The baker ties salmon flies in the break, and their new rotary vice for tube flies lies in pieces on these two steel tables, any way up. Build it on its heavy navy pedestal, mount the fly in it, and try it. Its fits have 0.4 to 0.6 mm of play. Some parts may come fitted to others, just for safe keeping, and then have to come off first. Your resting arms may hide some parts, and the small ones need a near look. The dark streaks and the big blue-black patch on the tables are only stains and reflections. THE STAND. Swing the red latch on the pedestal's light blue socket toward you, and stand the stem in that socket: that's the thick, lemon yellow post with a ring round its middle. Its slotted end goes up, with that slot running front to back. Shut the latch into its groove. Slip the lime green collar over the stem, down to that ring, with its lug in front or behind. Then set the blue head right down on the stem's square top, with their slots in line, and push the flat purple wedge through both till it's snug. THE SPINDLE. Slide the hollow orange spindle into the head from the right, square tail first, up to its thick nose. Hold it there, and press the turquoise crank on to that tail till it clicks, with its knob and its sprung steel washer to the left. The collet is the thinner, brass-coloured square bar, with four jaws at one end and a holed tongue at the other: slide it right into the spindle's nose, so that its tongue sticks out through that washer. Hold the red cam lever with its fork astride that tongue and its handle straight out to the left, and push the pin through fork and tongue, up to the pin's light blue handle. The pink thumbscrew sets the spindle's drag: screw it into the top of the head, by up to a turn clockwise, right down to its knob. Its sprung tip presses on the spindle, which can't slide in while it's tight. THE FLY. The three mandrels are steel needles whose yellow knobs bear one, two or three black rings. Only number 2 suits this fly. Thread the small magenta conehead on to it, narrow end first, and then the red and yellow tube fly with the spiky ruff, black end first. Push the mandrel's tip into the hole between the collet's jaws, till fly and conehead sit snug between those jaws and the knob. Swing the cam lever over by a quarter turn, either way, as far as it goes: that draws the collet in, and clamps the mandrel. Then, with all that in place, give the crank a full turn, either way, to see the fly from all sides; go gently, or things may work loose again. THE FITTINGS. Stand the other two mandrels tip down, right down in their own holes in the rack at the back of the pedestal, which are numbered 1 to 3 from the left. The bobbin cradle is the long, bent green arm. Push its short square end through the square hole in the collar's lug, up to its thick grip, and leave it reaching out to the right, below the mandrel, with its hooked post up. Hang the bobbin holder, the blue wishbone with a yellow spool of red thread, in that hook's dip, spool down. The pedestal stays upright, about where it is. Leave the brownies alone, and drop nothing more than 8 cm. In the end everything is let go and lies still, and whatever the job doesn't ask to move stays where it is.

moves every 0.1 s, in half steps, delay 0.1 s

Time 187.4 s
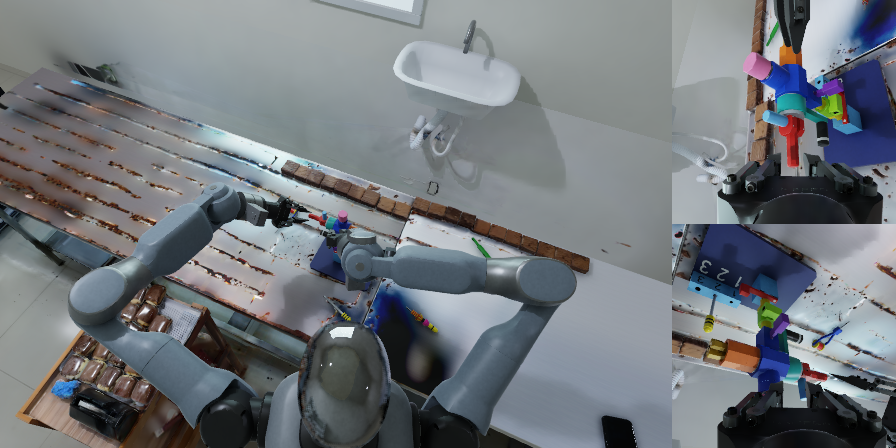C557 R503749402478566572402488482023e607687332 L486763425571564529467567434025e384700326

R531502461510484515500
R523502479510486515500
R526504498508488515500
R525504507508488513500
R533502532510486517500
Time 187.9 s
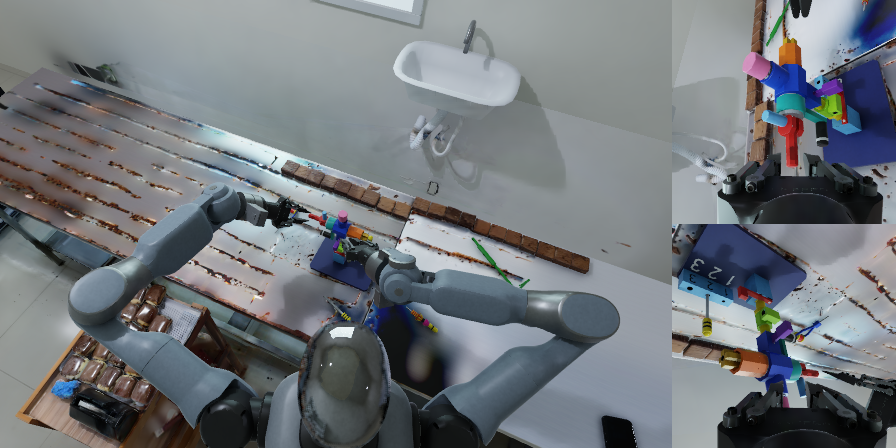C557 R511749397461555574408478468023e626696317 L486763425571564529467567433025e384700326

R535502550511484519500
R535506548506492513500
R531502552506492513500
R527496561510488515500
R540502569508492513500
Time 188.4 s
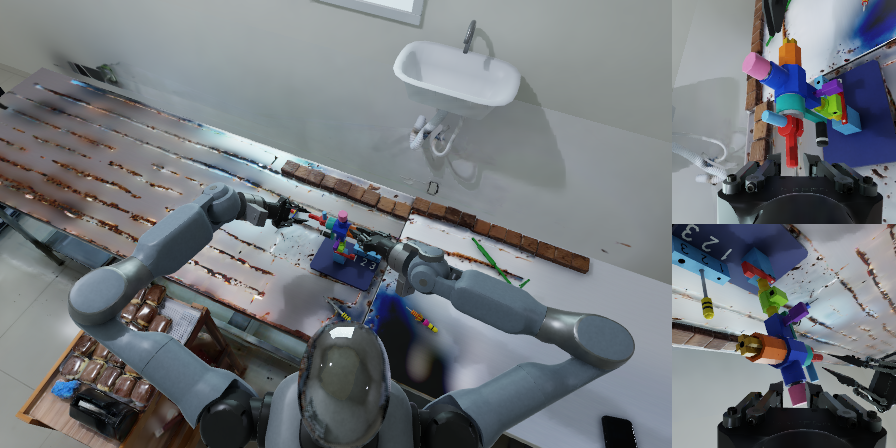C557 R517750407445543571417469454023e635707308 L486763425571564529467567433025e384700326

R526500545505496509500
R521498537505496507500
R515496532505494507500
R521498535505496507500
R516496530505496505500
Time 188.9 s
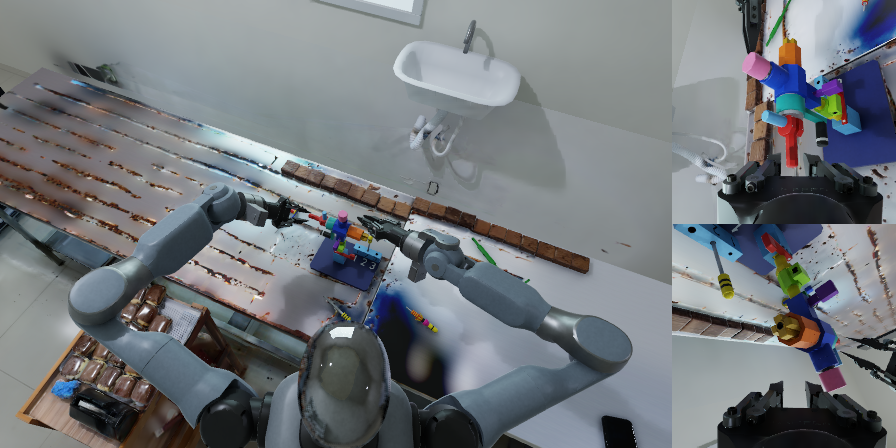C557 R523750417437535569422465448023e636711307 L486763425571564529467567433025e384700326

R514498526503498504500
R509496521503498504500
R504498514
R504496512502498502500
R502494512505498503500
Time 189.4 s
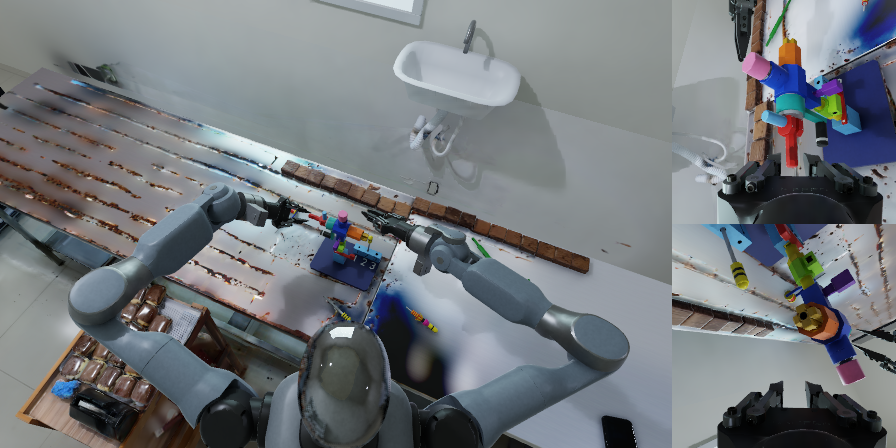C557 R526751422435532569425463446023e636712307 L486763425571564529467567433025e384700326

R502496512
R501498510502498502500
R501494508
R501496506
R498496502
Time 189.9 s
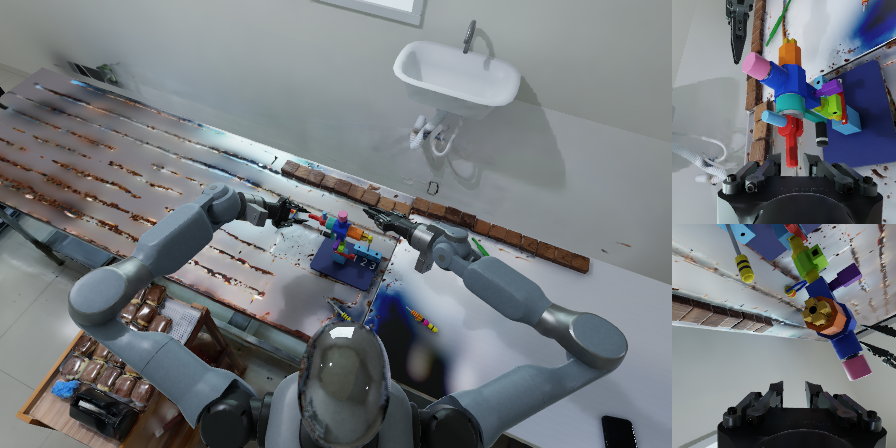C557 R527750424434530569426462445023e636712308 L486763425571564529467567433025e384700326

R496496501
R496496501
R496496501
R496496501
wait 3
L497484496508508513517
L495466491513518524517
L497448490520522526512
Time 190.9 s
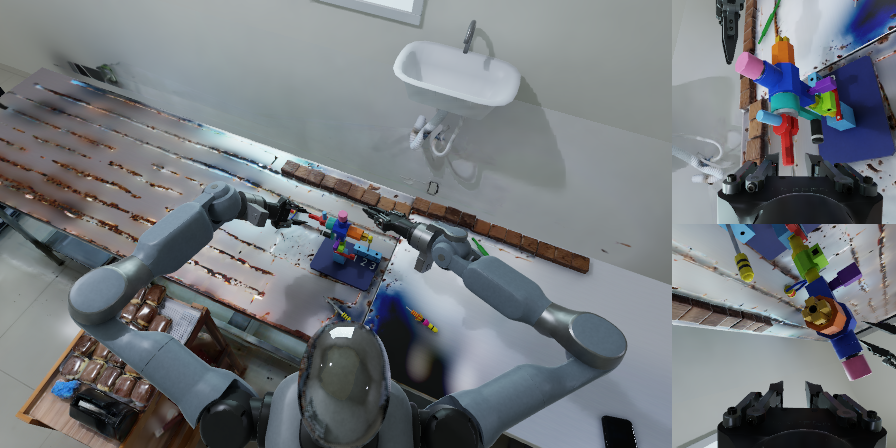C557 R527750424433530568426463444023e636712308 L485762424568568528460566436033e385698326

L491448493520520526500
L493456491518520526500
L501454492518522526500
L505460491518522528500
L509462493518520528500
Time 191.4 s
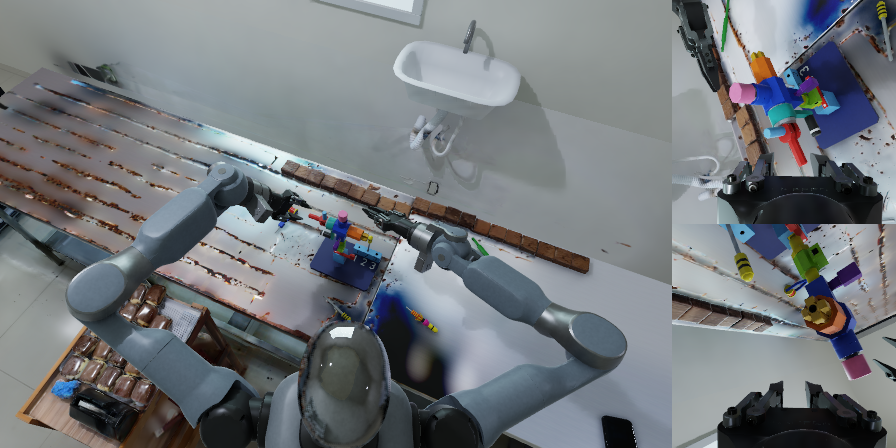C557 R527750424433530568426463444023e636712308 L484753421555579527434561456041e389689326

L517468490518520526500
L521474489518522526500
L527480488518522528500
L529480488518522528500
L534484485518522526500e530478514
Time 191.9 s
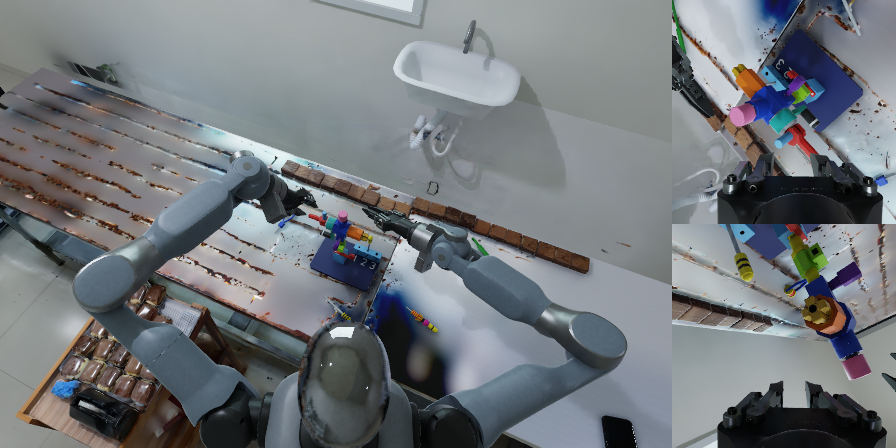C557 R527750424433530568426463444023e636712308 L488747418540586531414547479041e396681327

L535486489518522526500e532480516
L541490486516522528500
L541492486516522528500
L543488488518522526500
L539492489516522526500
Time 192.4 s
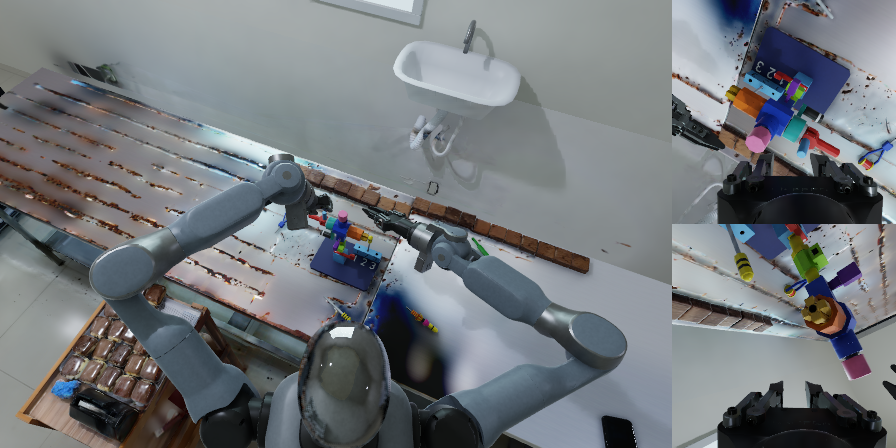C557 R527750424433530568426463444023e636712308 L497745416525589538403526502041e406674331

L525494492510514517500
L522494495510512513500
L520494497510512515500
L527494492508512517500
L518494498508508511500
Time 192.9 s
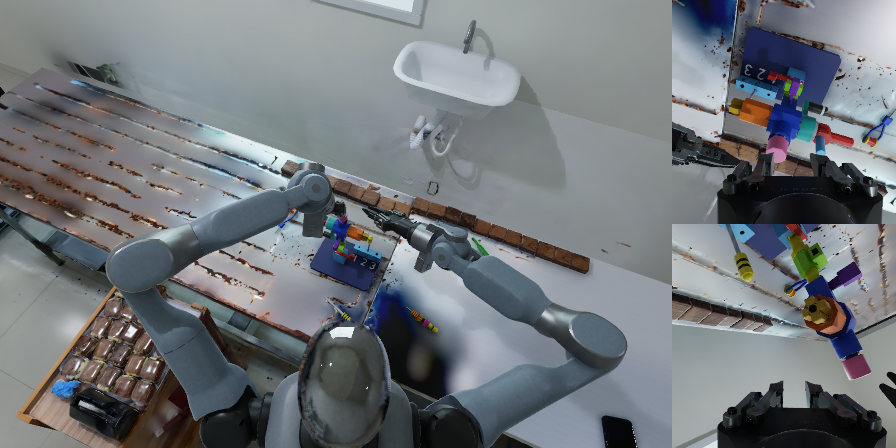C557 R527750424433530568426463444023e636712308 L504744414515589543402510516041e414669333

L512496502507506507500e509502509
L508500503505506505500e505506509
L510506501503506506500
L510506501503504506500
L510504503503504506500
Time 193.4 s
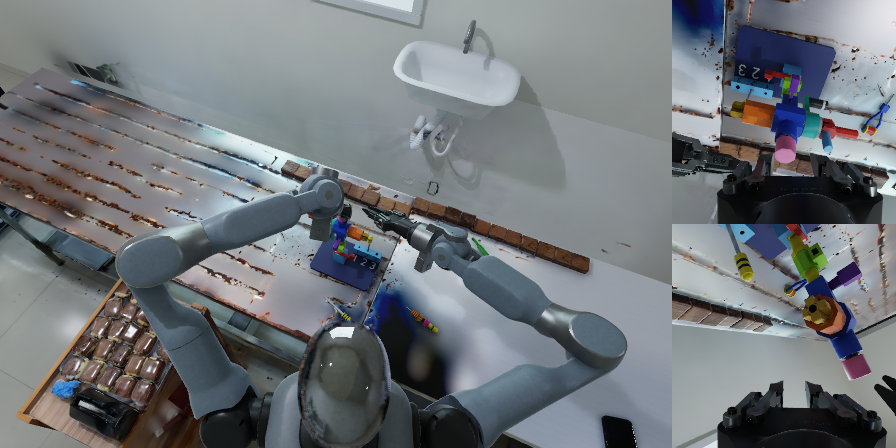C557 R527750424433530568426463444023e636712308 L506745414512588546402502521041e418668334

L508504503505504503500
L506502503503504504500
L504500501
hold
L500496502
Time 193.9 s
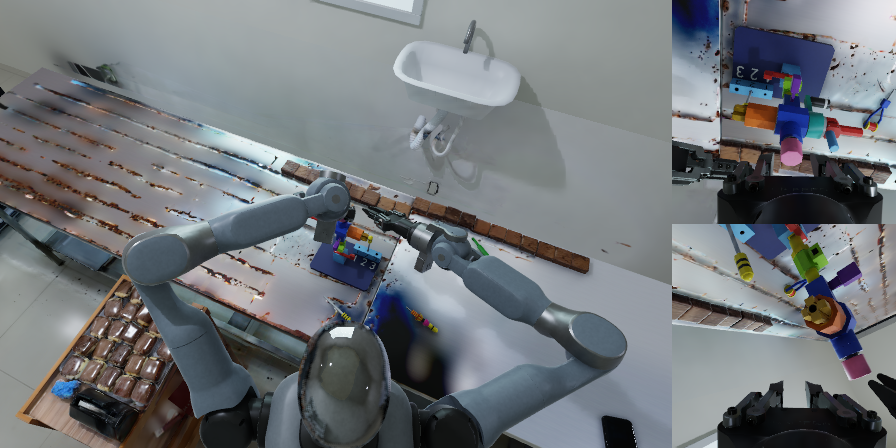C557 R527750424433530568426463444023e636712308 L508746414510587547403499523041e420668335

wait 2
L503508508500508500500
L504518516496516503500
L502518512496510503500
L502512512
L505514507
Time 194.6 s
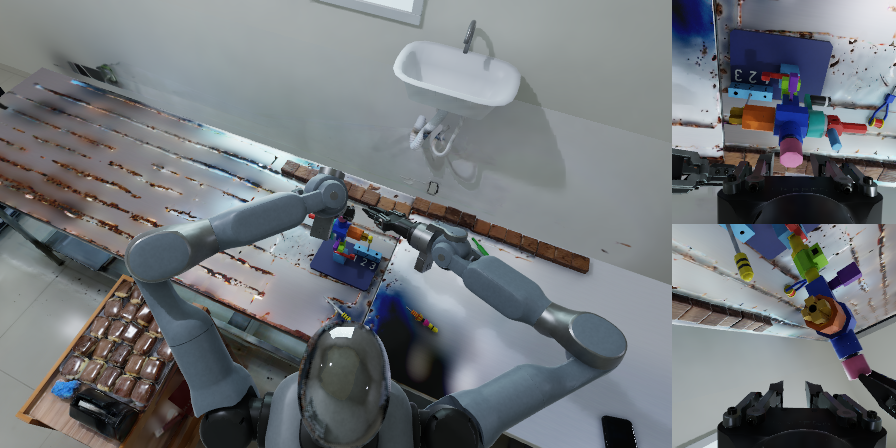C557 R527750424433530568426463444023e636712308 L509748416512588546405498530041e420670338

L503518508
L503514508
L503512508
L503510506
L501510506
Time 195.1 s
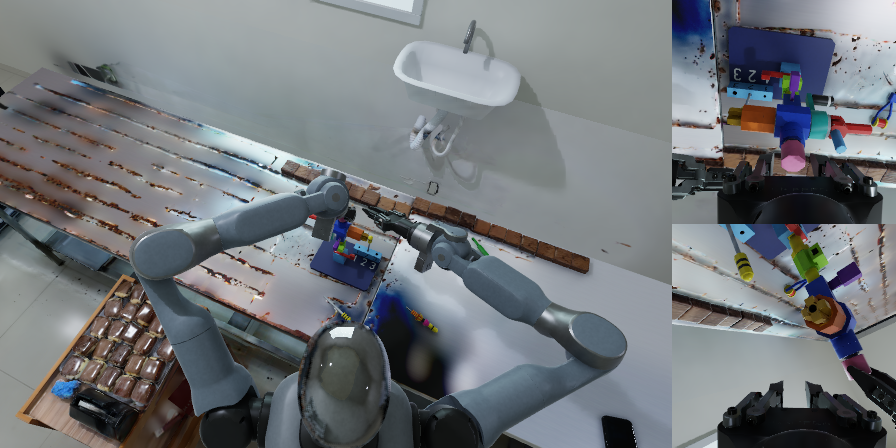C557 R527750424433530568426463444023e636712308 L509752418512588546405498530041e421671339

L503510506
L503508506
L501504504500500500472
L500502502500500500472
L500500502500500500479
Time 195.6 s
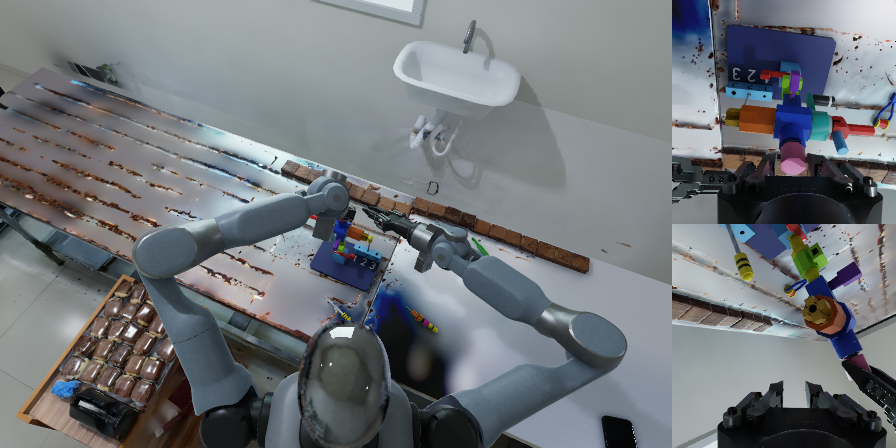C557 R527750424433530568426463444023e636712308 L510753419512588545405498530030e421672340

L500502502500500500488
L500502500500500500488
L500502500500500500488
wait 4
L500502498500516500490
L502502498500530502490
L499502496500534500490
L503502495500536500490
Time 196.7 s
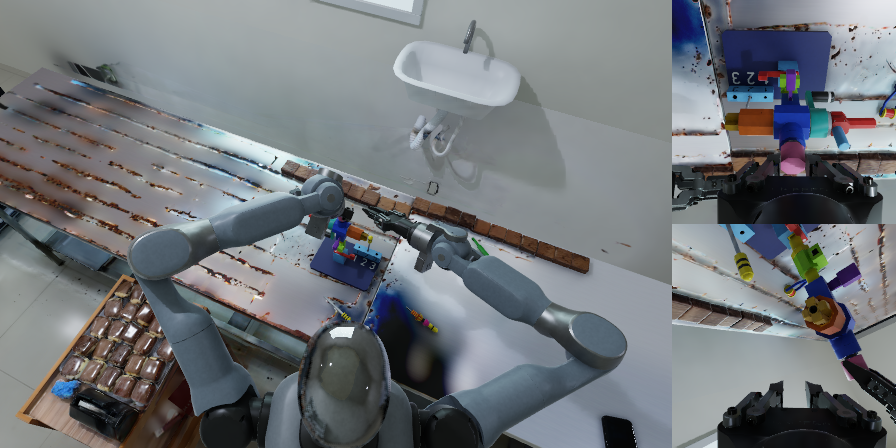C557 R527750424433530568426463444023e636712308 L510753419518588544410497543026e419673339

L499502496498534500490e532420441
L495502497498534502490e554408438
L494502497498534502490
L494502497498534500490
L496502499498534500490
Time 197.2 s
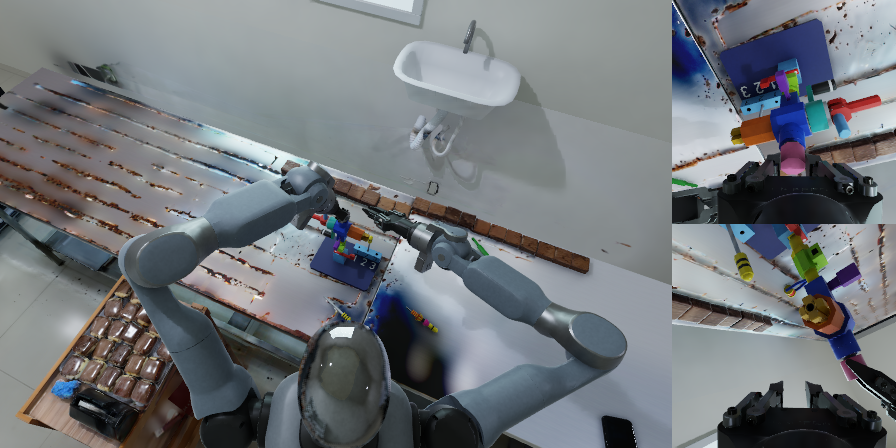C557 R527750424433530568426463444023e636712308 L511753418533588535432497573026e423663332

L496502499498534500490e501502504
L496502501500532500490e509500505
L496502501500532502490
L496502501500534502490
L498502502498534500490e529494508
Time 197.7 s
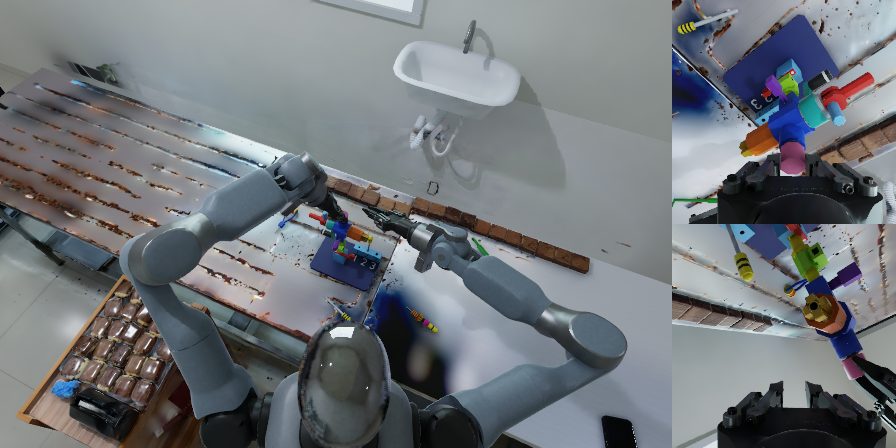C557 R527750424433530568426463444023e636712308 L511753418541588524456497590026e423664333

L498502502498532500490e538490509
L496502503500534502490
L496502503500534500490
L496502503500534500490
L496502503500534500490
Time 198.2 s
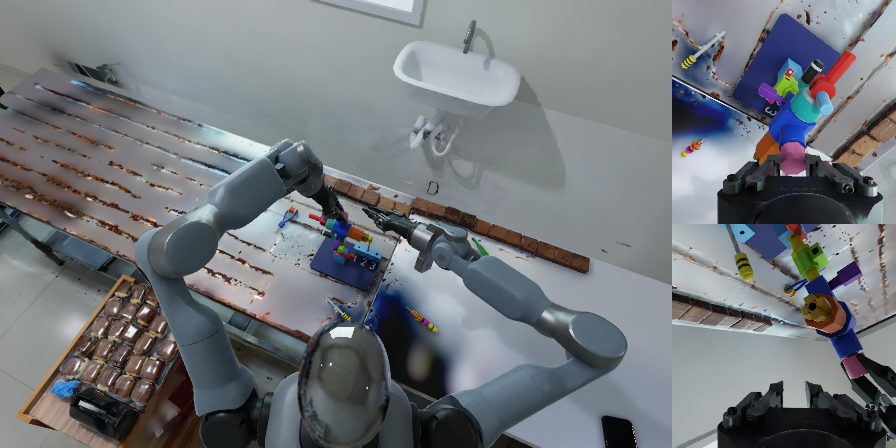C557 R527750424433530568426463444023e636712308 L512753417547588509487497599026e429665337

L499502504500534500490
L499502504500532500490
L499502504500534500490
L499502504500534500490
L499502504500534500490
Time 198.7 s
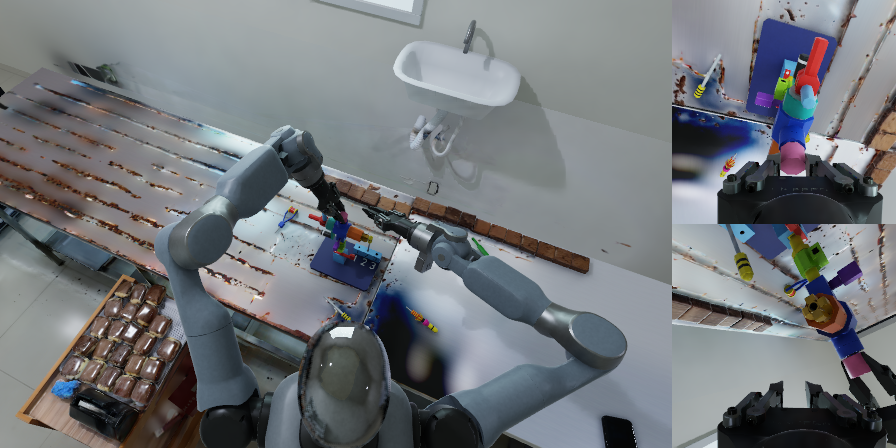C557 R527750424433530568426463444023e636712308 L511754416547588491522498597026e434671344

L501502506500518500490
L501502506
hold
hold
hold
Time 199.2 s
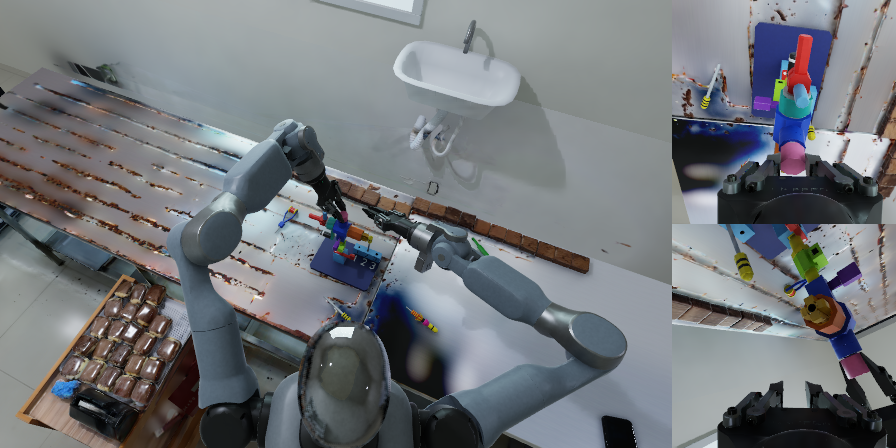C557 R527750424433530568426463444023e636712308 L512754417546588487530498595026e437674347

hold
L498502500500500502514
L498502500500500502512
L500500500500500500509
L502496502
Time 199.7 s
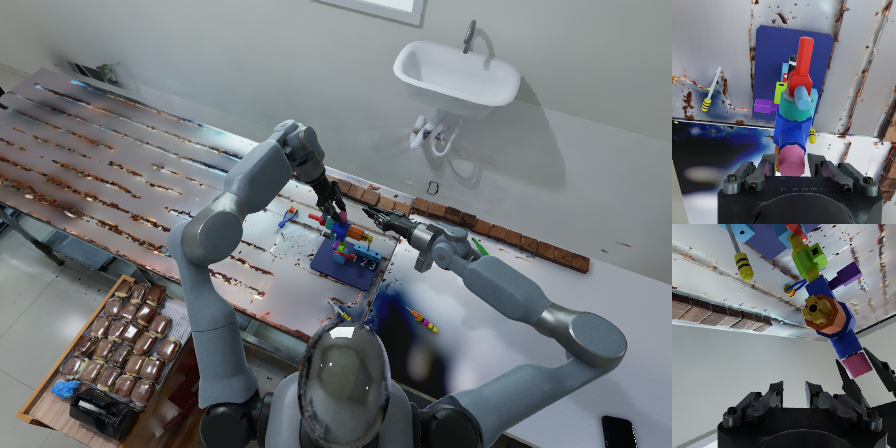C557 R527750424433530568426463444023e636712308 L511755417545588487530498595035e437674348

L502496502
L502496502
L502496502
L502494500500490498500
L500492500500480498500
L495492497500474500500
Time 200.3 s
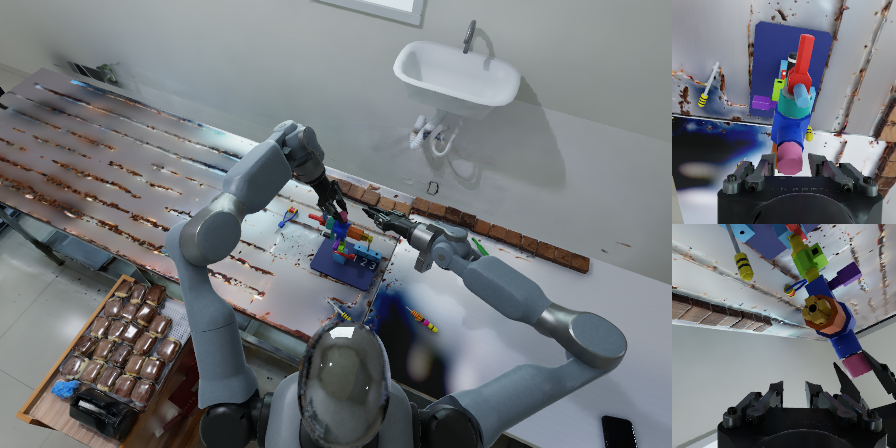C557 R527750424433530568426463444023e636712308 L512754417547588490525498597036e436673347

L497494496500474500500
L499498494498472500500
L497502494498468500500
L497502494500466502500e466486474
L497502494500466502500e470486474
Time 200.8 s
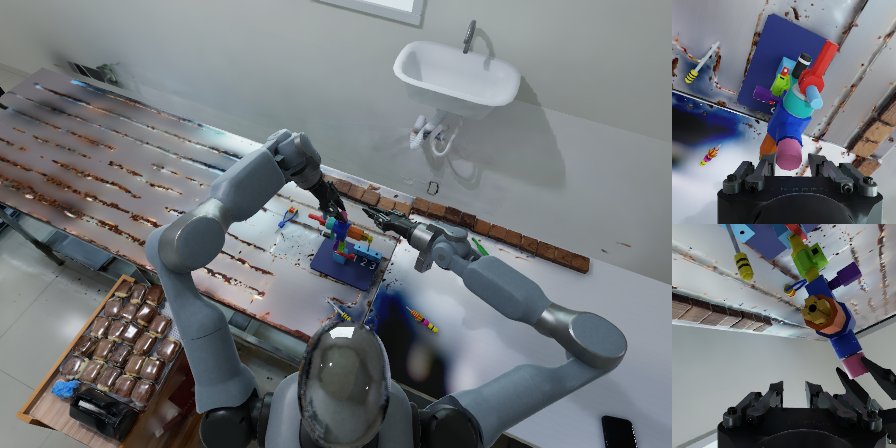C557 R527750424433530568426463444023e636712308 L511752418548588505494497600036e430667339

L503500492498466500500
L501502492498466500500
L499504494500466500500
L499502492500466500500e509466466
L499502492498468502500e525458462
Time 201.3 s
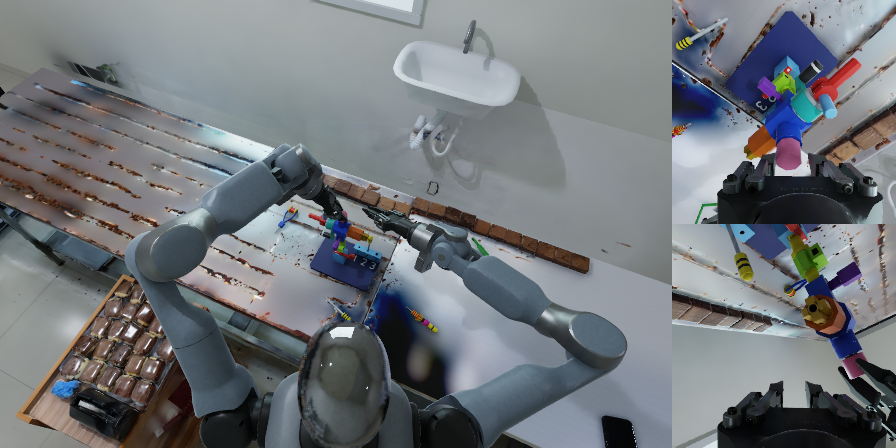C557 R527750424433530568426463444023e636712308 L511752418545587520462498592036e426663333

L495504495501466504500
L495504497500466502500
L495506493498466502500e534464465
L497502494500466502500e547460463
L495502497503466504500
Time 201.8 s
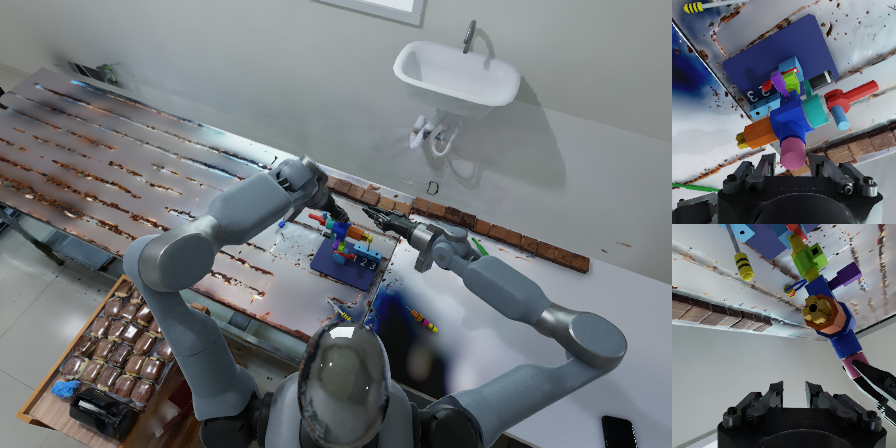C557 R527750424433530568426463444023e636712308 L511752418537587532437498578036e431655326

L494504499500466502500
L497504496500466502500
L496502499500466502500
L497500496500466502500e523490489
L494500501500466502500e512496496
